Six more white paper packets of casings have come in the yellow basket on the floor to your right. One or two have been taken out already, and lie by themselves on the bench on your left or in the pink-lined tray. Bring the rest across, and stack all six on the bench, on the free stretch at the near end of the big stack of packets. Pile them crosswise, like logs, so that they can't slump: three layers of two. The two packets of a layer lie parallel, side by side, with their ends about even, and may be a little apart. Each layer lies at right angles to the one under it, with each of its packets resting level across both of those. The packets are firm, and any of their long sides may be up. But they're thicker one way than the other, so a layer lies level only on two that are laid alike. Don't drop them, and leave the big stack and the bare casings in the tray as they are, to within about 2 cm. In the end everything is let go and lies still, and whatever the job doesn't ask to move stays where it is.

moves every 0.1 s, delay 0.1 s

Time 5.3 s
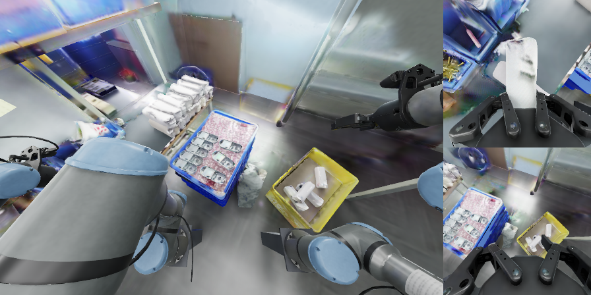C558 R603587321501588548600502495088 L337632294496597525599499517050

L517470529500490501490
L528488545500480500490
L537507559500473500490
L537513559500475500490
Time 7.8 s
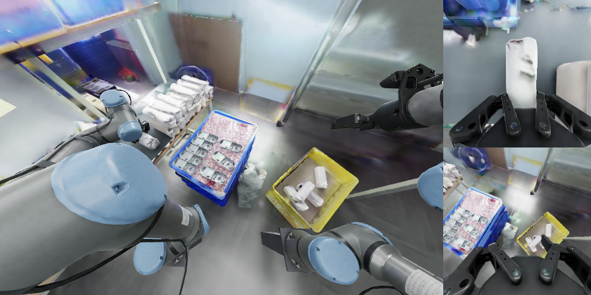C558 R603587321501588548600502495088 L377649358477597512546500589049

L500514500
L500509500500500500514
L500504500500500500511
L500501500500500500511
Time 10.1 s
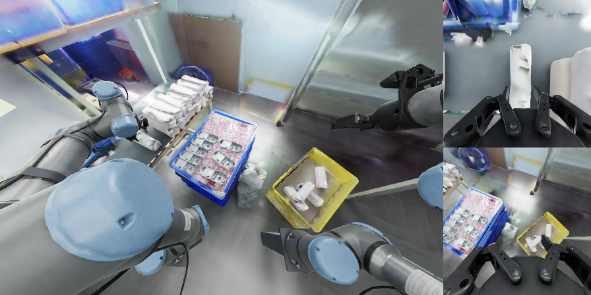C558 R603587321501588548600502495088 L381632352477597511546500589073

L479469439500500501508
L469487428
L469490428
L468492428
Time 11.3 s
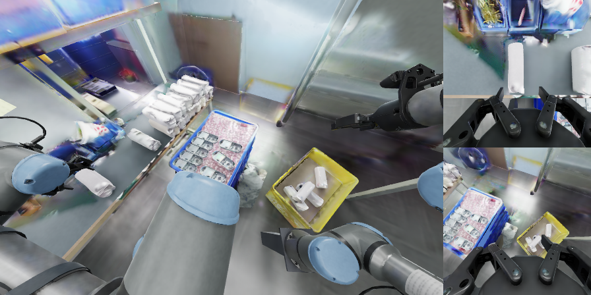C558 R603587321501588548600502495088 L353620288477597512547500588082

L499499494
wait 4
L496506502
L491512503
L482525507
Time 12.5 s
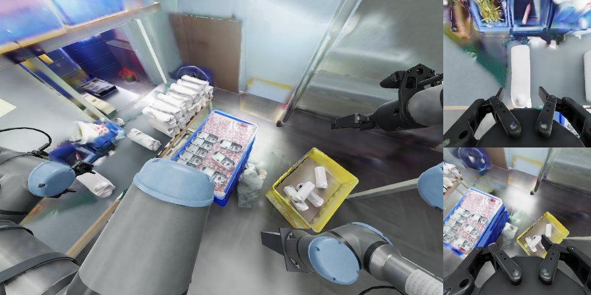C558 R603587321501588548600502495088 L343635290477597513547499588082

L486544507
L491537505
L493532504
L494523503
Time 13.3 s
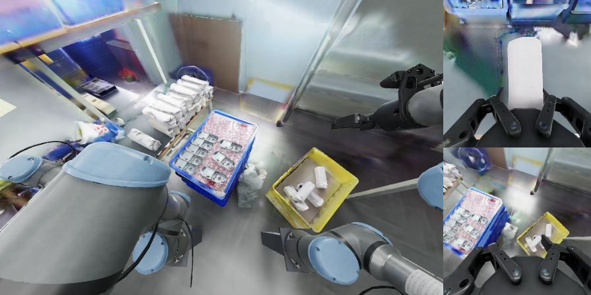C558 R603587321501588548600502495088 L338654293478597512548500588065

L499500500500500500460
L500500500500500500460
L500500500500500500460
L500500500500500500460
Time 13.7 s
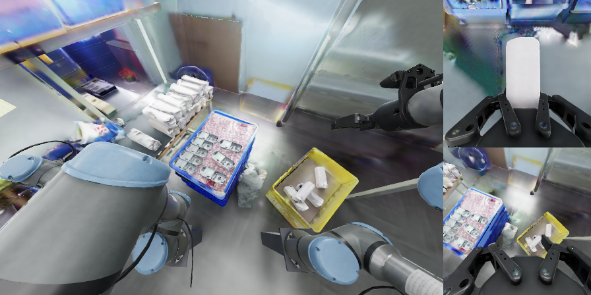C558 R603587321501588548600502495088 L338654293478597512548500588058

hold
hold
hold
hold
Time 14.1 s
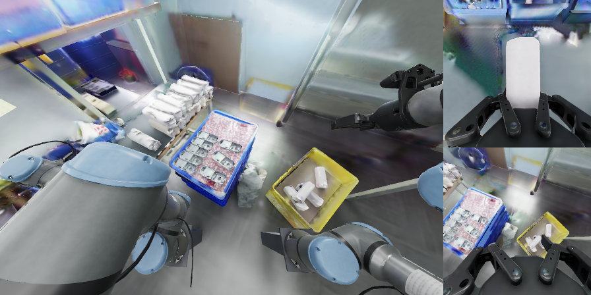C558 R603587321501588548600502495088 L338654293478597512548500588058

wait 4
R503507499499501500491 L500493500
R505515498498502501491 L500485500
R511532496496505502492 L502468504
R515544495494507503500 L505457508
R521560493492510504500 L517458528
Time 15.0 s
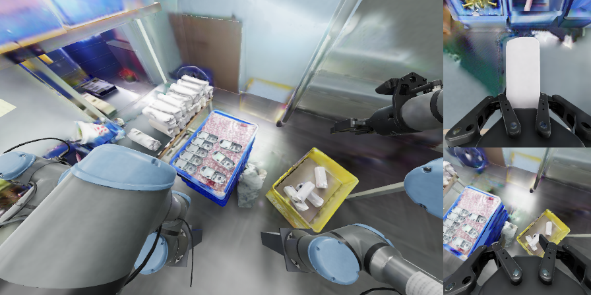C558 R605594320501589545600503491079 L338647294478597512548500588058

R523567493491511504500 L528467544
R525573492490512505500 L537479560
R525573492490512505500 L538485561
R526574491490512505500 L539490562
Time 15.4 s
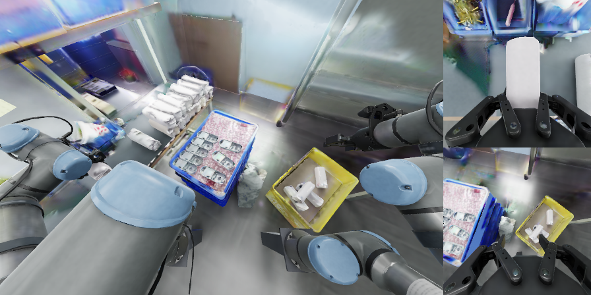C558 R614621317502594533597507475079 L350636312478597512548500588058

R525573491491512504500 L539490561500499500490
R525573491490511504500 L534490554
R525573491490512505500 L529492546
R525573491490512505500 L519494531
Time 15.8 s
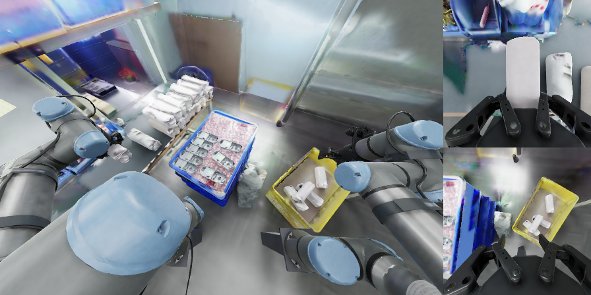C558 R623648314500598521592508461079 L363632332478597512547500588058

R525573491491512505500 L514496522
R524573491491511504500 L506497510
R525573490490512505500 L503499504
R525573490490512505500
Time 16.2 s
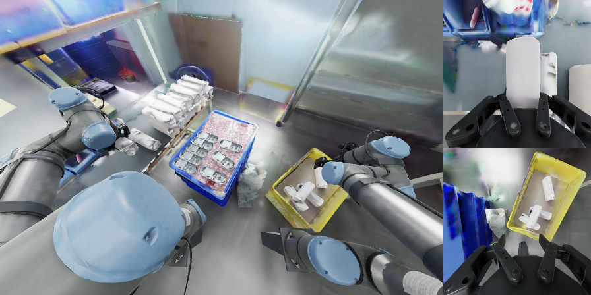C558 R632674311497599510584508447079 L366632338478597512547500588057

R525573490490512505500
R524573491490511504500
R524573491490512504500
R525572492490512505500
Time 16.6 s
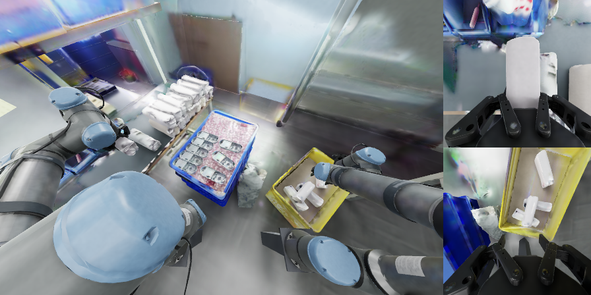C558 R641700307492600498575505434079 L366632338478597512547500588057

R525572491491512505500
R522563492492510504500
R519555493493509503500
R513538496495506502500
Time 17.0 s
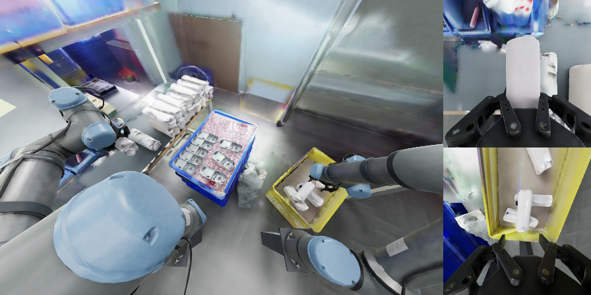C558 R649723304486598490566501425079 L366632337478597512547500588057

R509527497496504502500
R503512499
R502505500
hold
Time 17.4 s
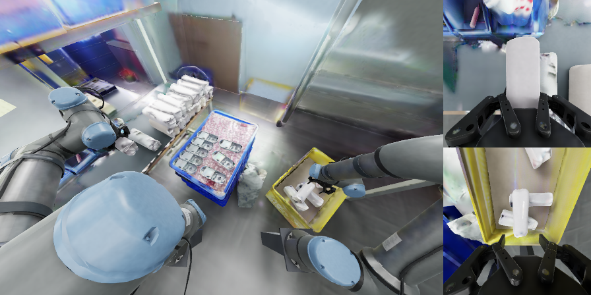C558 R651730304484598487563500423079 L366632337478597512547500588057

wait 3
R503507502 L500506500
R505514505 L500513500
R511529510 L500527500
R515538512 L500537500
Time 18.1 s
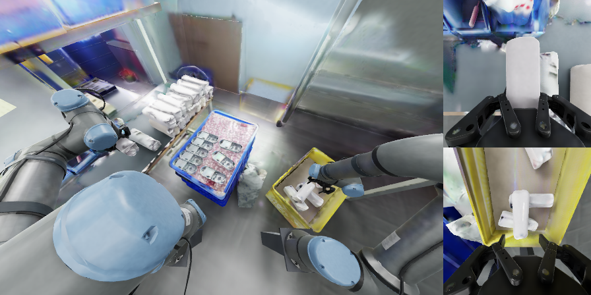C558 R653734305484598487563500422079 L366635337477597512547500588057

R517548512 L500540500
R515550510 L500536500
R508550506 L500526500
R504548503 L500520500
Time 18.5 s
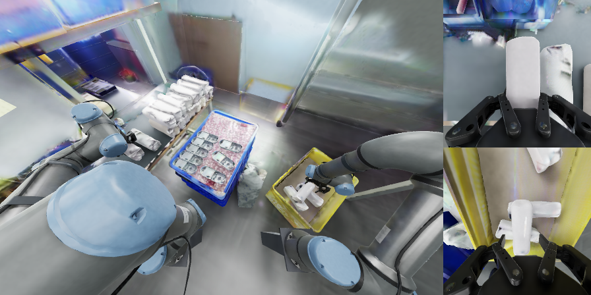C558 R658751309484598487563500422079 L366648337477597512547500588057

R500540500 L500515501
R501534500 L500515500
R500525499 L500510500500500500514
R500521500 L500505500500500500511
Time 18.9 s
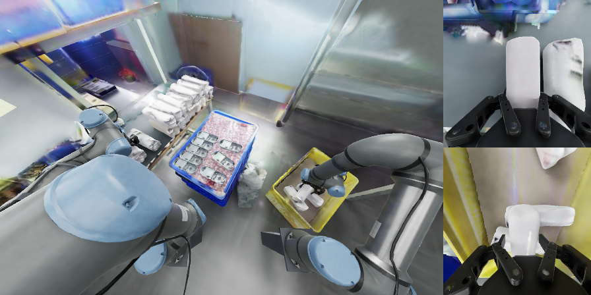C558 R658764309484598487563500422079 L366652337477597512547500588057

R500511500500500500460 L500501501500500500511
R500505500500500500460 L500501500500500500507
R500500500500500500460
R500500500500500500460
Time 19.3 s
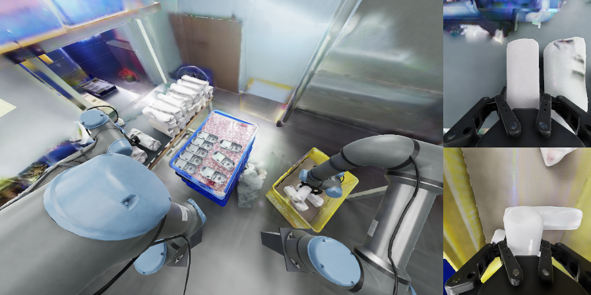C558 R658767309484598487563500422061 L366652337477597512547500588068

R500500500500499500460
R500500500500499500460
R500500500500500500460
hold
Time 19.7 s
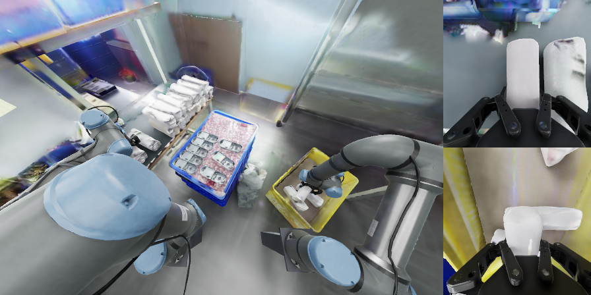C558 R658767309484598487564500423059 L366653337477597512547500588068

hold
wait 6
R500492500 L502493499
R500485501 L503486498
R500466501 L507468496
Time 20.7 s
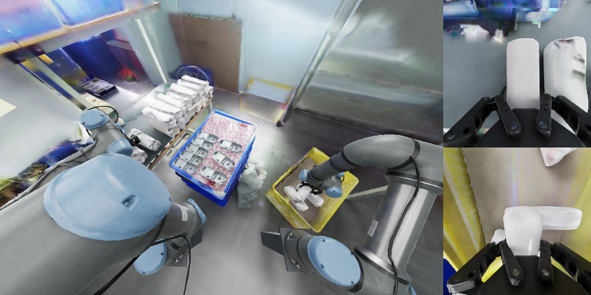C558 R658765309484598486563500422058 L367651337478597512547500588068

R500454501 L510455496
R499437501 L521442492
R499430501 L528439489500502501500
R493424503 L546453483501515501500
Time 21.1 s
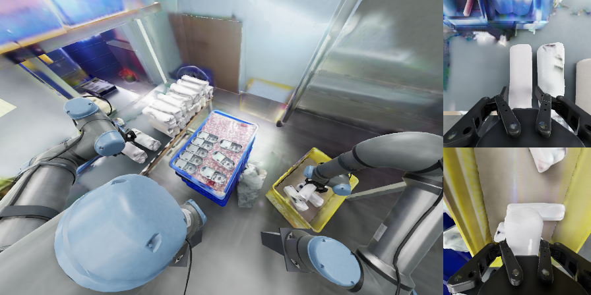C558 R658746309484598486563500422058 L373634334478597512547500588068

R488424505 L558470481501527500500
R476428508500502500490 L571490478501534500500
R470431510500504500490 L572495479500533500500
R458438513500507500490 L574500480501533500500
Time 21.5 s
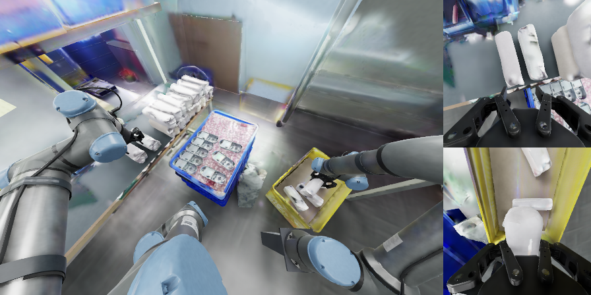C558 R653723311483598487562500421058 L392626328482597519572500570068

R453442515501508500490 L574499483501534500500
R445450518501509500490 L576500487501534500500
R442453519500509500490 L577500490500534500500
R439458520500509500490 L577501495500533500516
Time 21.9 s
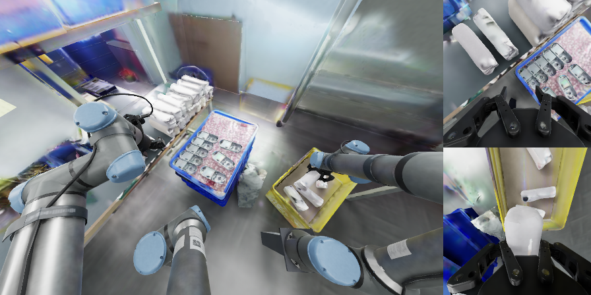C558 R633701318482598489552500415058 L422626322493596526596499529068

R439458520500509500490 L577500498501534500516
R438459520500509500490 L577500503501534500515
R438458520500509500490 L576500506501534500500
R438457521501508500490 L576501511500533500500
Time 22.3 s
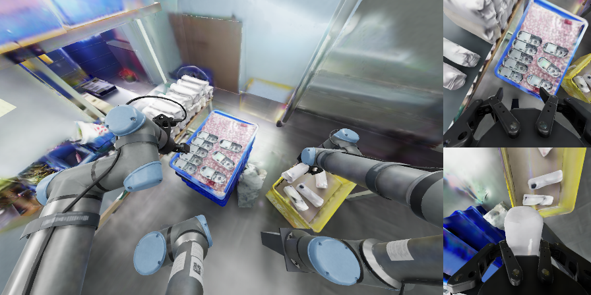C558 R611686325481598491542499409058 L450627322505596527599499487084

R439458520501508500490 L575500514501533500500
R439458520500508500490 L575500517501533500500
R438458521500509500490 L574500518501533500500
R438458521500509500490 L574500519500533500500
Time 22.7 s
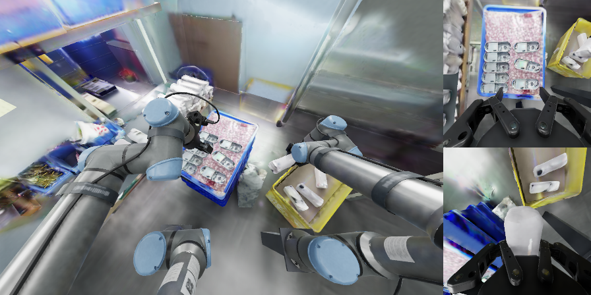C558 R589671332480598493533500405058 L477627327515596524586499448084

R438458520500509500490 L574500519500533500500
R439458520500509500490 L575500519501533500500
R439458520501509500490 L574500518501533500500
R446464518501508500490 L574500518501532500500
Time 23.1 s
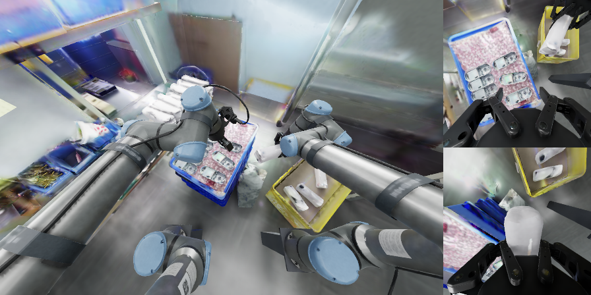C558 R570658339480598495523499403058 L500628333523596517562499421084

R454468515500506500490 L573500518500532500500
R469478511500504500490 L564501516500528500500
R478485508 L556500513500525499500
R490494503 L538500508500517499500
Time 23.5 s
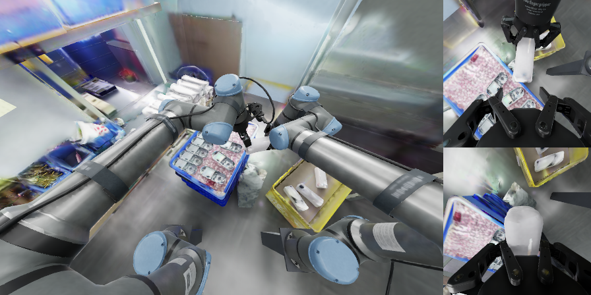C558 R554647344479598497515500401058 L526628340528596507525500403084

R496497502 L528500506500512500500
L512500503500505500500
L506499501
hold
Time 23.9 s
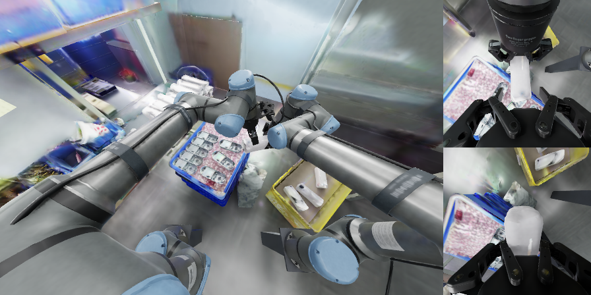C558 R553647344479598497516500401058 L534629342529596504515499401084

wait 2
L502506500
L504514501
L507526502
L510533501
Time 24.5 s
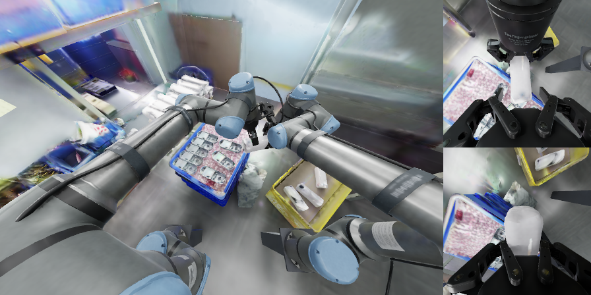C558 R553647344479598497516500401058 L534632342529596504515500401084

L511536501
L512536501
L509529501
L507522500
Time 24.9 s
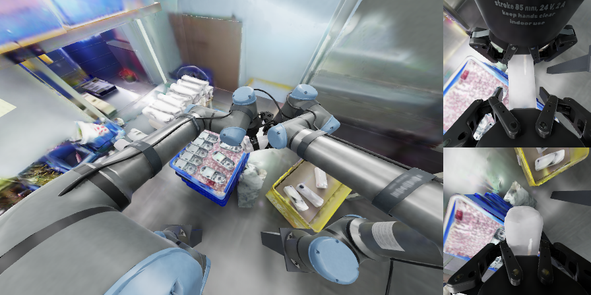C558 R553647344479598497516500401058 L538645343529596504515500401084

L503510500500500501460
L501505499500500501460
L500501500500500500460
L500500500500500500460
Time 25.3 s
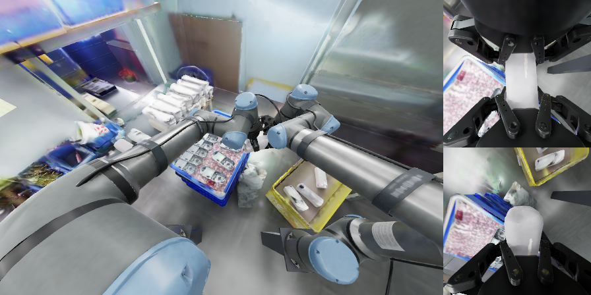C558 R553647345480598497515500401058 L539647342528596504515500401059

L500500500500500500460
L500500500500500500460
L500500500500500500460
hold
